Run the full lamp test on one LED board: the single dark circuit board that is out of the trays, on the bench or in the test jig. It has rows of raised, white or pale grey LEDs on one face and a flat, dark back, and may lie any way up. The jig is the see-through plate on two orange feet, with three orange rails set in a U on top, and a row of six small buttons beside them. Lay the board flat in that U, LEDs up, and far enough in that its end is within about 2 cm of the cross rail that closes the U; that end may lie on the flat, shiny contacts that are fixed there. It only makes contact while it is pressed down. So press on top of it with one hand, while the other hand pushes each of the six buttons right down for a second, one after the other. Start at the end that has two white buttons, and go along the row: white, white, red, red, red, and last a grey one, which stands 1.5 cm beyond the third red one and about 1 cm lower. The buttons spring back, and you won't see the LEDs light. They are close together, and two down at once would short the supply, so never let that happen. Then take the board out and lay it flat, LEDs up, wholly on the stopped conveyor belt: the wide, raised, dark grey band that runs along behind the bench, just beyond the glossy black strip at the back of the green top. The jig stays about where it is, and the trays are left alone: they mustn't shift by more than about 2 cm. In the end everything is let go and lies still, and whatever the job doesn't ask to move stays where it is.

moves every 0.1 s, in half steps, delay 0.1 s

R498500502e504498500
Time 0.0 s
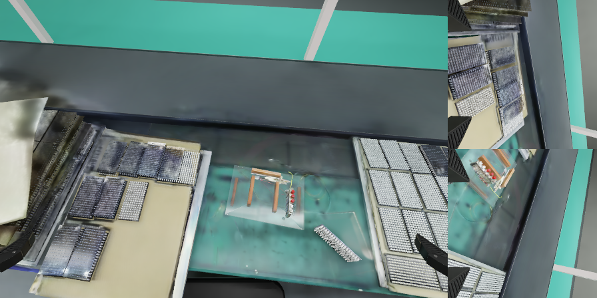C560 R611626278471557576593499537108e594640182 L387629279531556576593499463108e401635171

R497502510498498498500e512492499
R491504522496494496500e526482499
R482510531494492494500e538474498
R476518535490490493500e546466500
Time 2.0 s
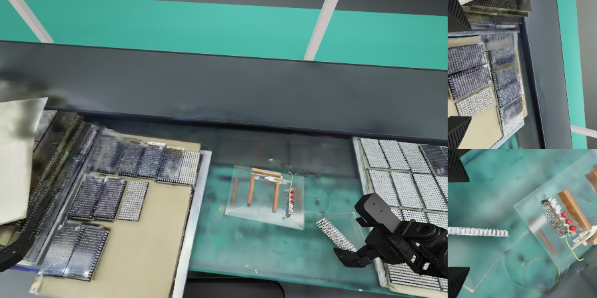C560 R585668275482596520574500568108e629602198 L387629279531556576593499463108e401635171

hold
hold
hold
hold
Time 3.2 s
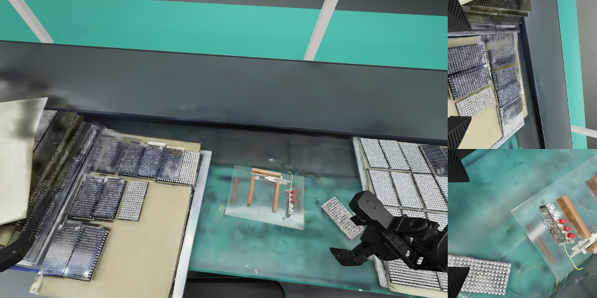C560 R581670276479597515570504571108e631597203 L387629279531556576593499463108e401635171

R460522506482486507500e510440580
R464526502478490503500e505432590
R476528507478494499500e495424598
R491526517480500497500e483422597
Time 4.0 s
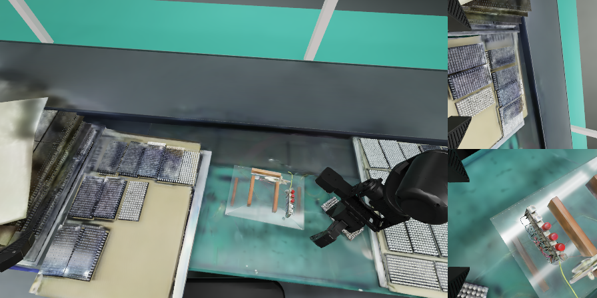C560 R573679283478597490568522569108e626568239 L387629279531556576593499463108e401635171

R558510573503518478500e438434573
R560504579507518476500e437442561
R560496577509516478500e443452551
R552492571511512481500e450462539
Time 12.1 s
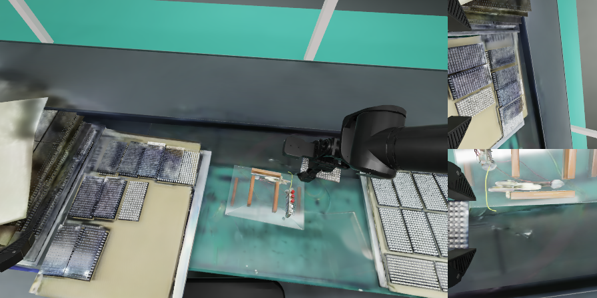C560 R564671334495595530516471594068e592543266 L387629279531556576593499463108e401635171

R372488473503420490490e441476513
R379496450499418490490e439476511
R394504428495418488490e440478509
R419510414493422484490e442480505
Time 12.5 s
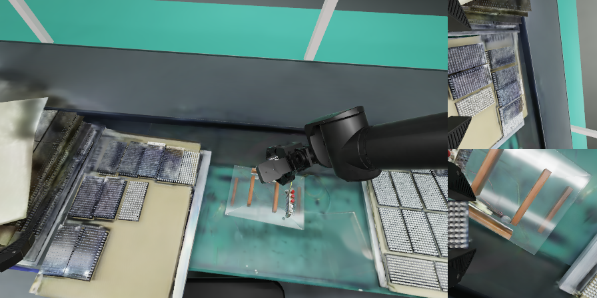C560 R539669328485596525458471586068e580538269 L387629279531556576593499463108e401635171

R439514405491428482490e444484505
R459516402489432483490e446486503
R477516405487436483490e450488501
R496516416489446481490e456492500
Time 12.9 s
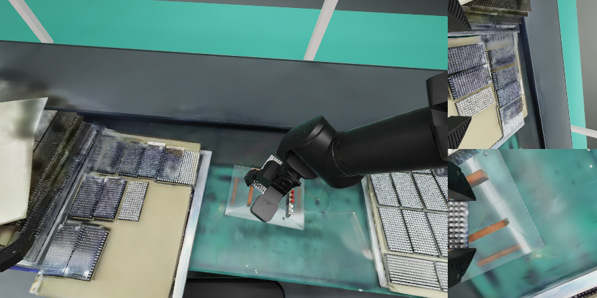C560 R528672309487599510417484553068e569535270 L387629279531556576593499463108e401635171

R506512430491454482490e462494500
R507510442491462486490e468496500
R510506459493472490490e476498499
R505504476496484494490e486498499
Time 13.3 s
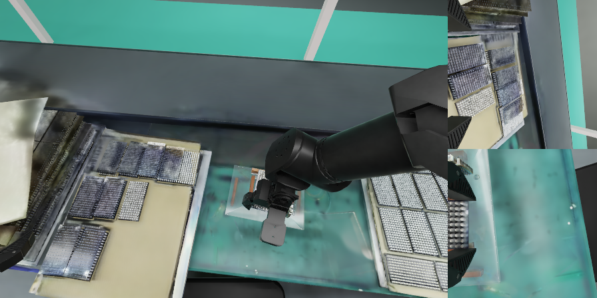C560 R530674296497600501403497525068e562534269 L387629279531556576593499463108e401635171

R502500492498494496490e494500500
hold
hold
hold
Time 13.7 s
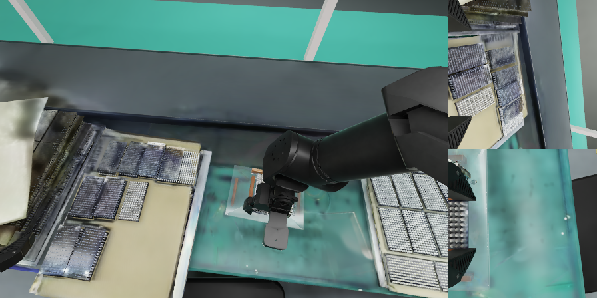C560 R530674294500600500402500521068e561534270 L387629279531556576593499463108e401635171

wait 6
R500510498 L500500500500500500460
R500518498 L500500500500500500460
R502514498e541522514 L500500500500500500460
R502514500e553526513 L500500500500500500460
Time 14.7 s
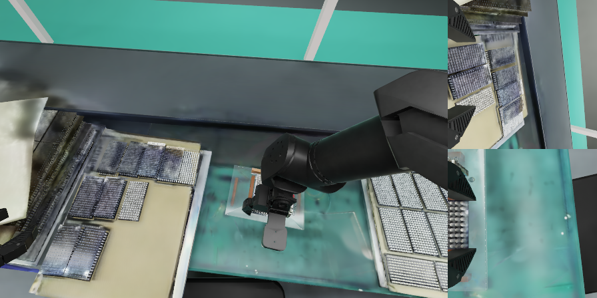C560 R531676294500600500402500520068e561535271 L387629279531556576593499463079e401635171

R494516496 L500500500500500500460
R496516494 L500500500500500500460
R500514498e539526510 L500500500500500500460
R500512500e551530509 L500500500500500500465
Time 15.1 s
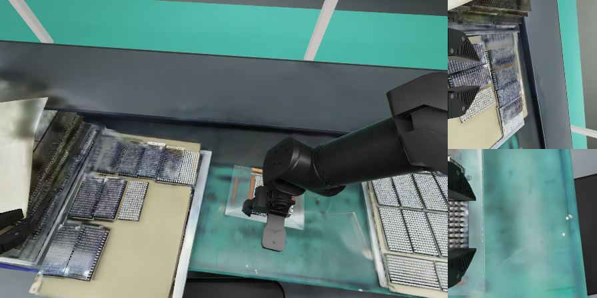C560 R531679294500600500402500520068e567539273 L387629279531556576593499463028e401635171

R496512494 L500500500500500500478
R496510494 L500500500500500500492
R500506498e526518505
R500506500e530520504
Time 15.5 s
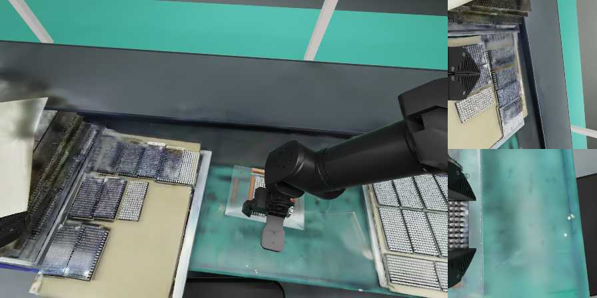C560 R531681294500600500402500520068e573544275 L387629279531556576593499463000e401635171

R498508498
R498508500
R500506502
R500506502e518514501
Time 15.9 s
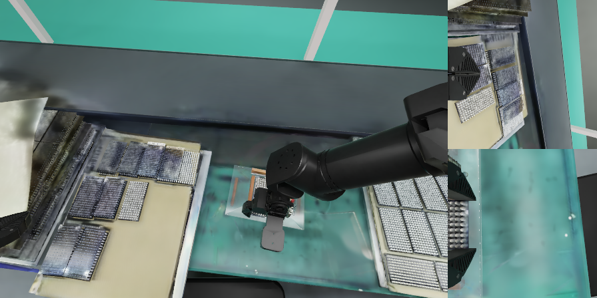C560 R530683293500600499402500520068e576547275 L387629279531556576593499463000e401635171

R500506502e522516501
R498506500
R500504502
R500504502
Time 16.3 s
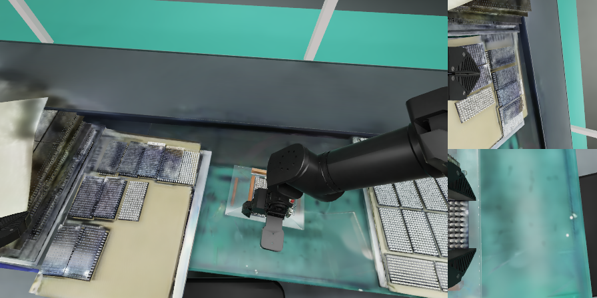C560 R530684294500600500402500520068e578549276 L387629279531556576593499463000e401635171

R500504502
R500504502
R500504502e512510501
R500506502e514512501
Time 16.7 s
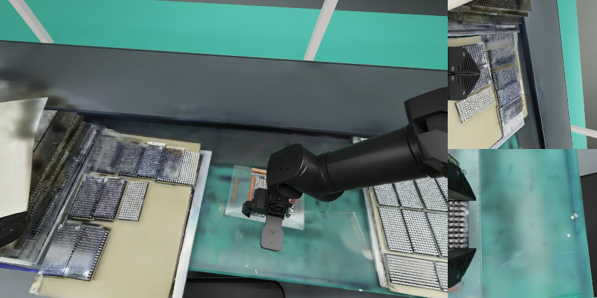C560 R530685294500600500402500520068e578550276 L387629279531556576593499463000e401635171

R500506502
R500504502
hold
hold
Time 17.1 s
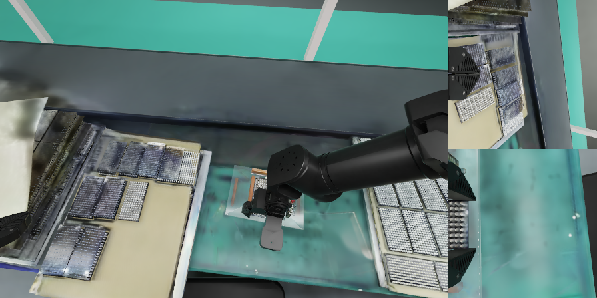C560 R530686294500600500402500520068e579551276 L387629279531556576593499463000e401635171

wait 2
R500500502500502502518
R500500500500502500518
R502500500500500500515
R500500498500500500506
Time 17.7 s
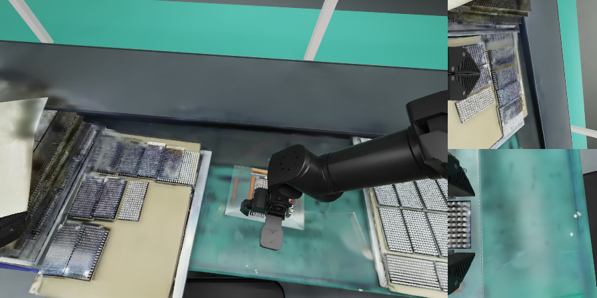C560 R531686295499600500402499521081e580551276 L387629279531556576593499463000e401635171

hold
hold
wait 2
R500488498
R500476498
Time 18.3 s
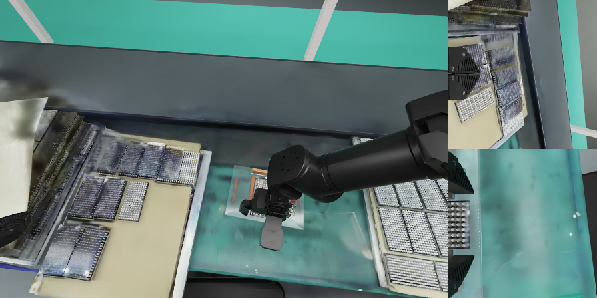C560 R530685294499600500402499521084e580551276 L387629279531556576593499463000e401635171

R500470500
R498468500
R498468500
R498468500
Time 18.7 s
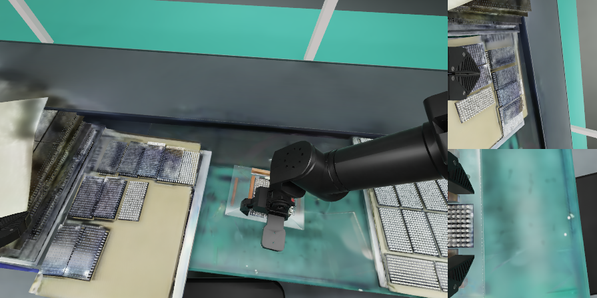C560 R531680293500600499402500521084e581547274 L387629279531556576593499463000e401635171

R498468500
R498480500
R498492502
hold
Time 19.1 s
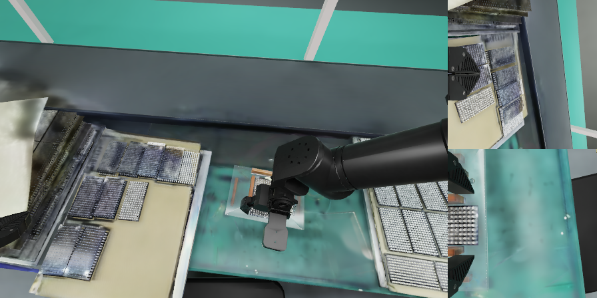C560 R531676293499600500402499521084e583544272 L387629279531556576593499463000e401635171

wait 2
R508492506502502500500e508496494
R531478520506508498500e525486481
R564460537512518493500e548474459
R590442543518528493500e571466438
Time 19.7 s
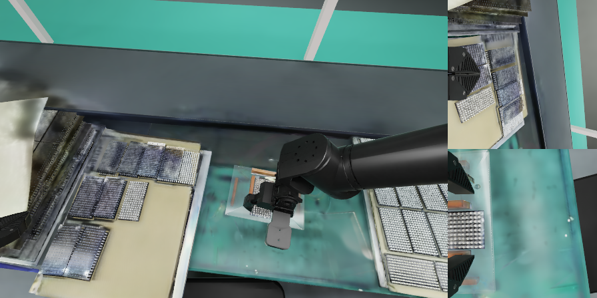C560 R535672296501600503403500525084e587542268 L387629279531556576593499463000e401635171

R600426539520532497500e588466415
R602418527520536499500e599476399
R589418513520538503500e602494386
R564426497519536509500e600516383
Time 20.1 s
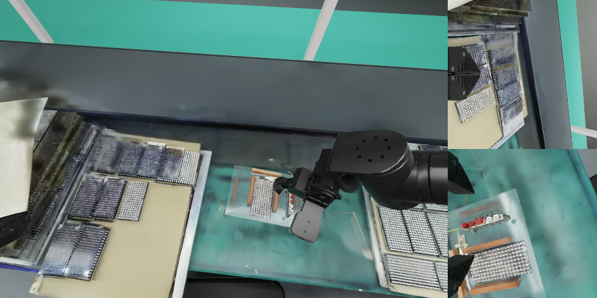C560 R555658302506599515412498548084e604538252 L387629279531556576593499463000e401635171

R537434484517534515500e594538387
R509442476515528521500e583558395
R483450473513520523500e569574412
R464456472509512524500e555582435
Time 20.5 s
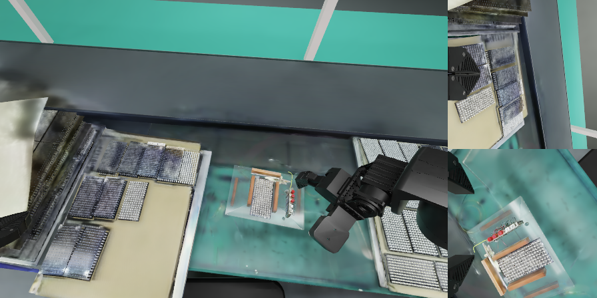C560 R562645298500597525426484565084e622546231 L387629279531556576593499463000e401635171

R451462475507506524500e542580456
R451468481507504520500e529570472
R459476482507500514500e517554485
R473486489504498508500e510532493
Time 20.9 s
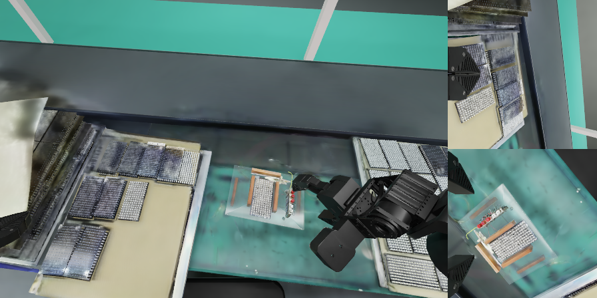C560 R553638293488595529433470568084e630561222 L387629279531556576593499463000e401635171

R488494497e504514498
hold
hold
hold
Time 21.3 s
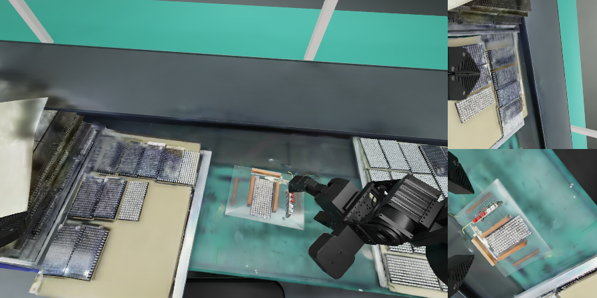C560 R551637292485594531433468567084e631565221 L387629279531556576593499463000e401635171

hold
R504500504500504502500e502504498
R515502515498512504500e504514498
R528504531494524508500e506530500
R538510542491534515500e508546502
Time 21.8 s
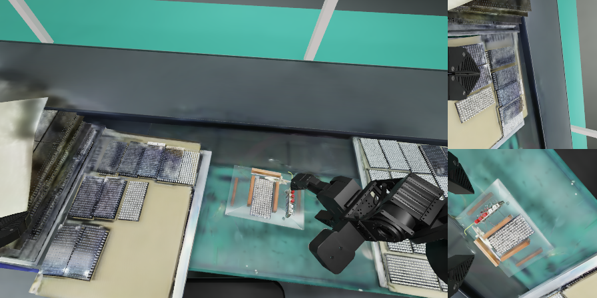C560 R553637294485594530438467571084e631567221 L387629279531556576593499463000e401635171

R543520548489542519500e506560504
R541530548485546519500e503570514
R532544540479546521500e497574526
R520554535473544521500e492572536
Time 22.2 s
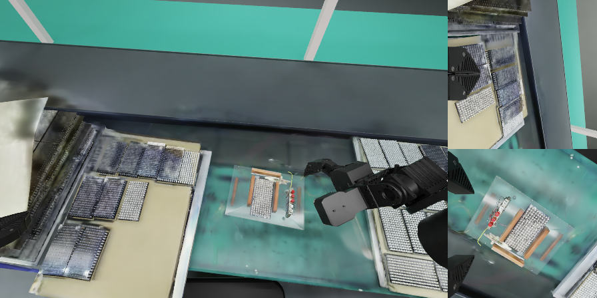C560 R561643302482595526467470589084e632580223 L387629279531556576593499463000e401635171

R509564526469540518500e483572549
R489568519467534516500e475566561
R477570511465530512500e468554570
R470564506464524504500e462542578
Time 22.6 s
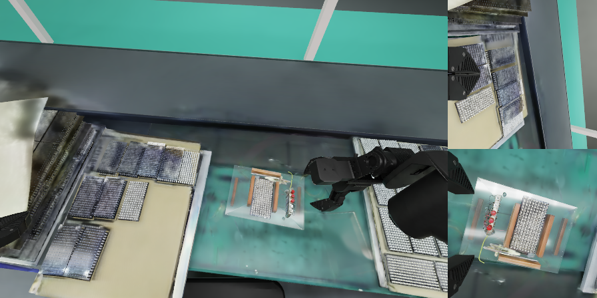C560 R562657306476597509497490599084e628593233 L387629279531556576593499463000e401635171

R468554500466520498500e456528580
R470544500470516494500e454514579
R476536497474512491500e456504570
R484526499477510487500e459496562
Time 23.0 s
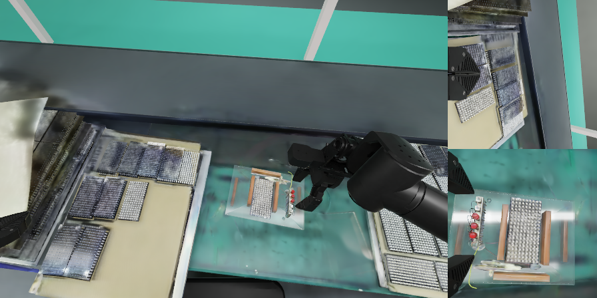C560 R556668306477597488511515598084e620599249 L387629279531556576593499463000e401635171

R490516501483510487500e465490552
R494508504489506489500e474490537
R500504504494504492500e485492521
Re494496508
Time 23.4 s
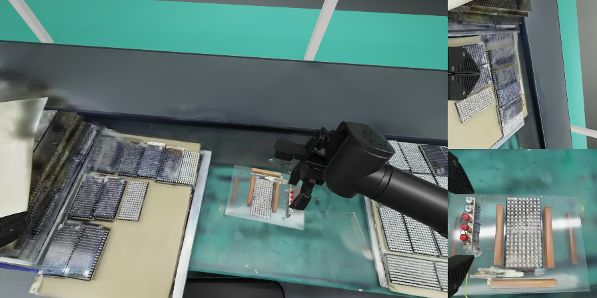C560 R554671305484596478519525595084e613598258 L387629279531556576593499463000e401635171

hold
hold
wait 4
L504500502498502500500e494494498
L513502509496510504500e476476495
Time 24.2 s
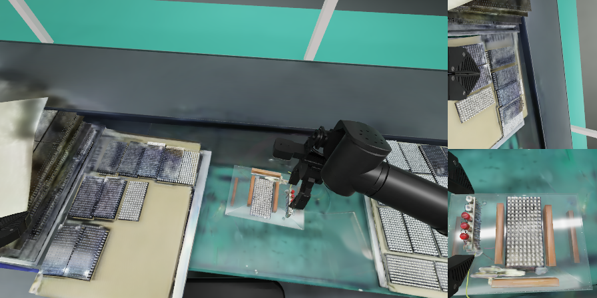C560 R554671305485596477520525595084e613598259 L387629279531556576593498463000e400633171

L527506517492518506500e456454492
L543512524486526507500e436430497
L562518527482534507500e422412506
L580528528480538503500e417398520
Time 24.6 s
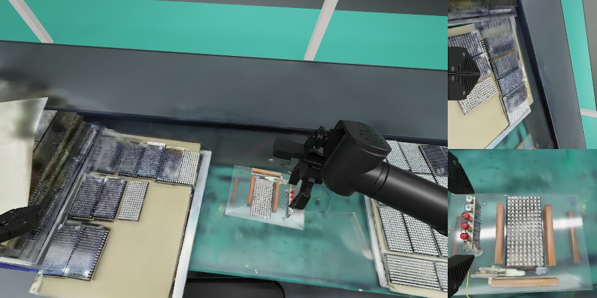C560 R554671305485596477520525595084e613598259 L395629284540562567586500449000e390623171

L597540523478538497500e420394538
L613552516474538491500e425396558
L623558508469534486500e434404578
L626560497467528482500e447418591
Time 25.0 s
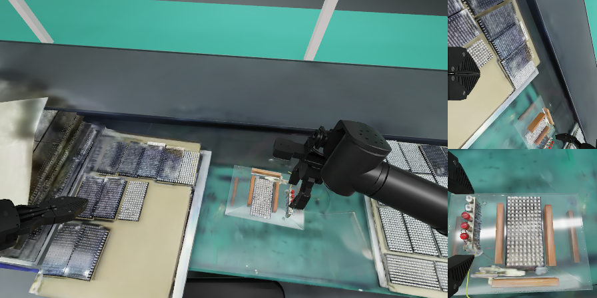C560 R554671305485596477520525595084e613598259 L418636289559568543568487428000e374603180

L620560488467522480500e461438594
L609558480469518482500e475456589
L591552479473512483500e484472579
L569540482477506487500e491484561
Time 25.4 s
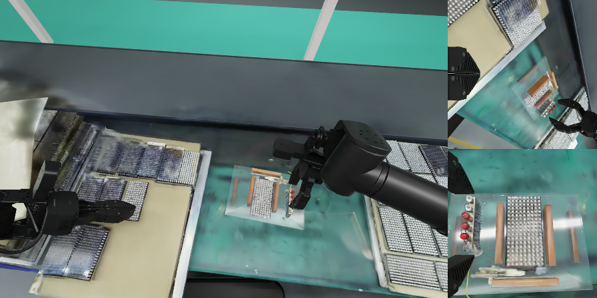C560 R554671305485596477520525595084e613598259 L442647287573565518553462424000e366590198

L539526488486502493500e496494538
L514510495e499498514
hold
hold
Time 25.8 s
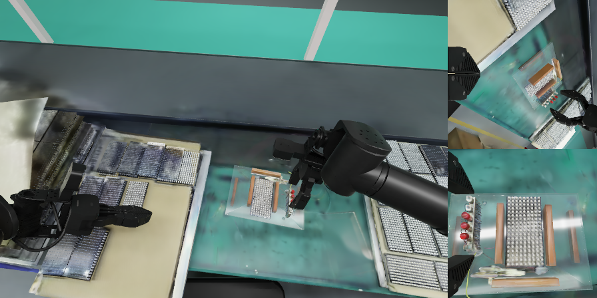C560 R554671305485596477520525595084e613598259 L450651285577563511550453427000e365589206

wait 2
L504500504e500500508
L517498515e499500522
L534494530498498496500e498498544
L550490543498498492500e501498564
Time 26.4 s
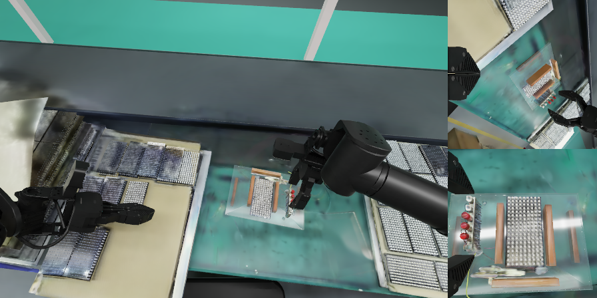C560 R554671305485596477520525595084e613598259 L453651287577562512550452428000e366588210

L565492555498496492500e506498580
L580494564494492492500e513498595
L592496567492490494500e522496607
L600500569488490497500e534494616
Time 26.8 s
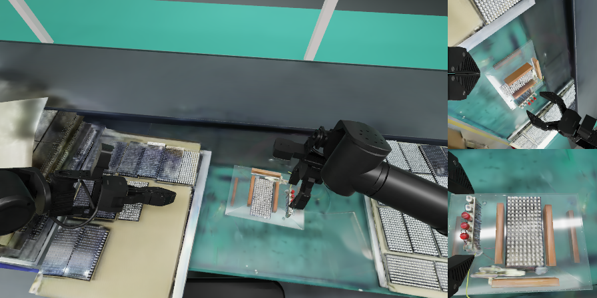C560 R554671305485596477520525595084e613598259 L468649300580558514550447432000e368588227

L608506568486488499500e547494622
L612516566484486503500e561494621
L615528554478486509500e574494618
L615536546477484513500e586492614
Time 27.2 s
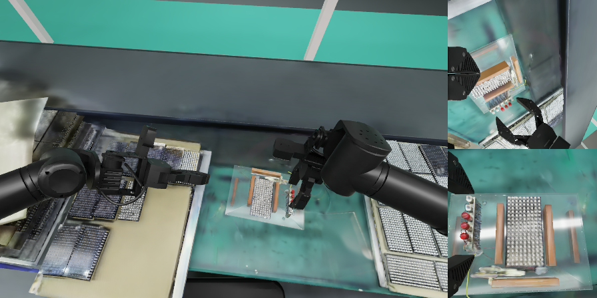C560 R554671305485596477520525595084e613598259 L491650314578560515557439445000e378587252

L612544532477484517500e595492601
L603554517477486523500e603492589
L596554503477486525500e606492576
L586556491477488527500e605494562
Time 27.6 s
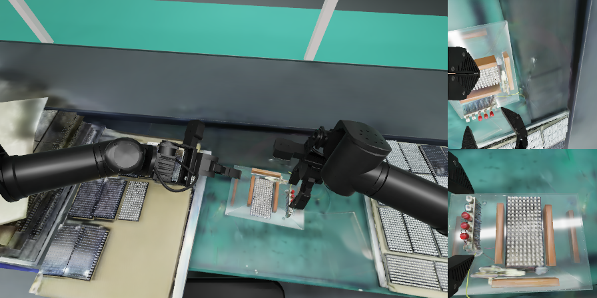C560 R554671305485596477520525595084e613598259 L514660319567573512571440464000e399585272

L571554480480490529500e603494551
L559548475483492527500e594494537
L546542469487494525500e581496526
L533534474489494523500e567496518
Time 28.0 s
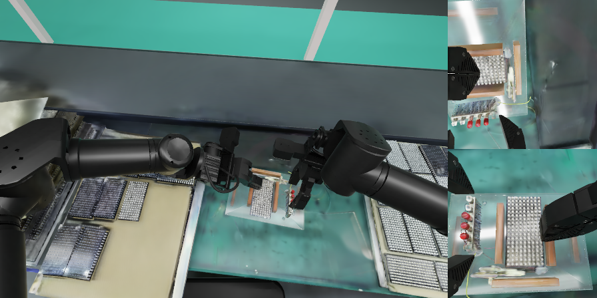C560 R554671305485596477520525595084e613598259 L529671314550586504585451478000e419584282

L523524479491496517500e549498511
L511512489496498508500e528498505
L502504498e508498502
hold
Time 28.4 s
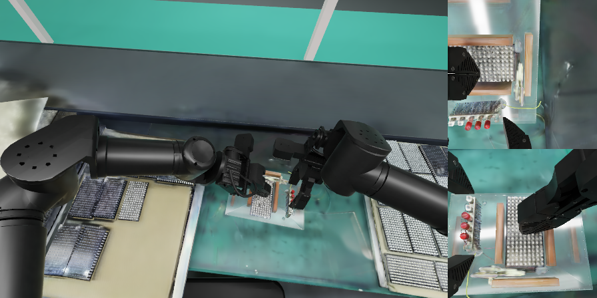C560 R554671305485596477520525595084e613598259 L533675310542591501589459483000e428584285

hold
hold
hold
R500500500500500500513 L500506498
R500500500500500500513 L500510498
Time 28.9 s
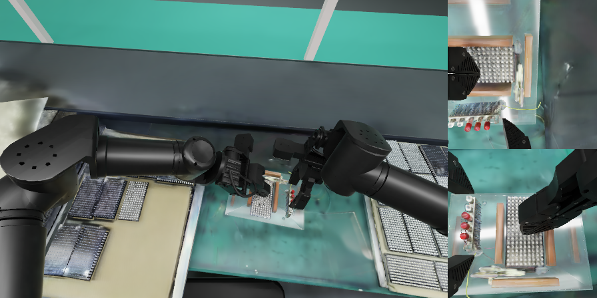C560 R554671305485596477520525595086e613598259 L533675310542591501590459483000e428584285

R500500500500500500510 L500512498
L500512498e490536497
L500512498e488542497
L502508498
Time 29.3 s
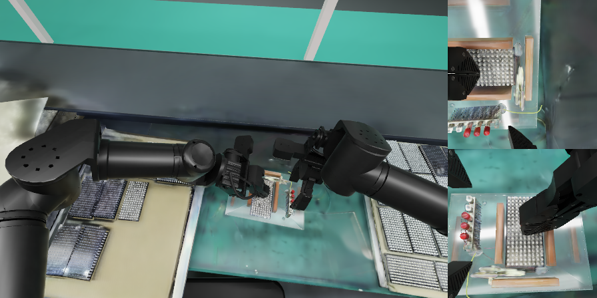C560 R554671305485596477520525595097e613598259 L533677310541591501590460482000e428587285

L502506500
L500506502
L500506500e496524496
L500506502e494526496
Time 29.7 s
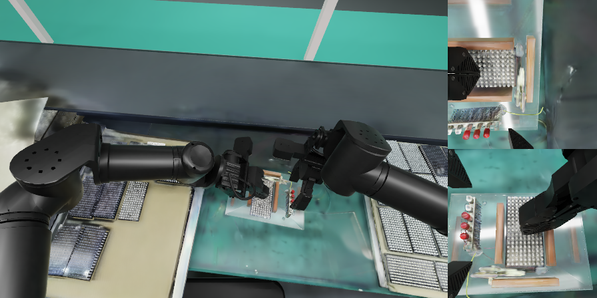C560 R554671305485596477520525595097e613598259 L533679310541591501590460482000e427590284

L502506500
L500504500
L500504502
L500506502
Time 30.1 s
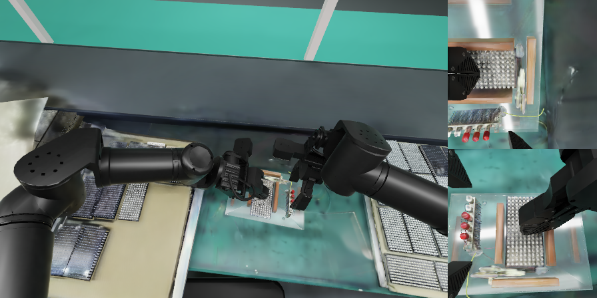C560 R554671305485596477520525595097e613598259 L533680310542591501590459483000e426593284

L500506500e498520496
L500506500e498522496
Re502490500 L500504500
Re502488500 L500504502
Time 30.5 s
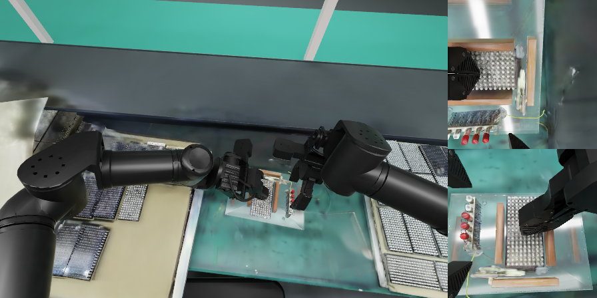C560 R554671305485596477520526595097e613597259 L533681310542591501590459482000e426596283

R504498502 L500506502
L500504502
hold
hold
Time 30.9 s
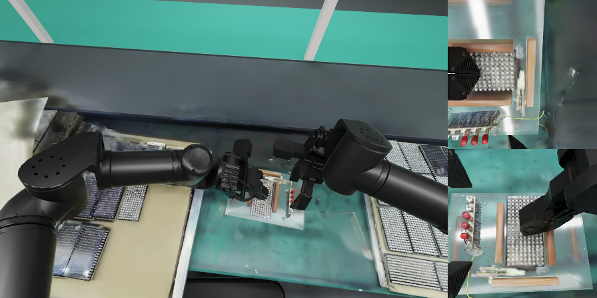C560 R554671305485596477520525595097e613596259 L533681310542591501590459483000e426596283

hold
hold
hold
L500504500
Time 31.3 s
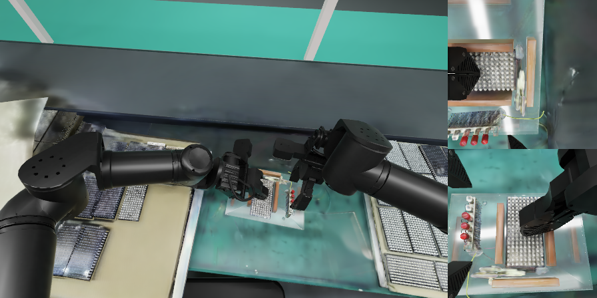C560 R554671305485596477520525595097e613596259 L533681310542591501590459483000e426596283

L500506500
L500506500
L500504500
L500504500
L500506500
L500506500
L500504500
L500504500
L500504500
L500504500
L500506500
L500506500
L500504500
L500504500
R500508500 L500504500
R500514500 L500504500
R500518496 L500506500
R498516496 L500506500
R498514496 L500504500
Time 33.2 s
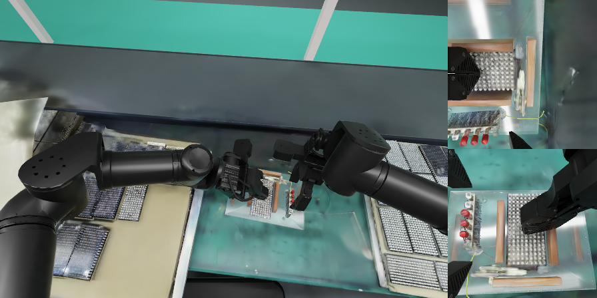C560 R555673306485596478520525595097e613597259 L533681310542591501590459482000e426596283

R496512498 L500504500
R496510498 L500506500
R496510498 L500504500
R498508498 L500504500
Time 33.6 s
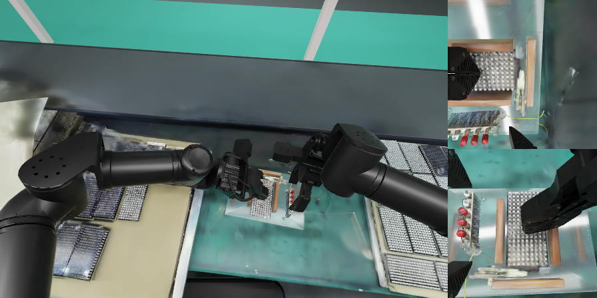C560 R555676305485596478520525595097e613598259 L533681310542591501590459482000e426596283

R498508498 L500506500
R496506500 L500506500
R496506500 L500504500
R496506500 L500504500
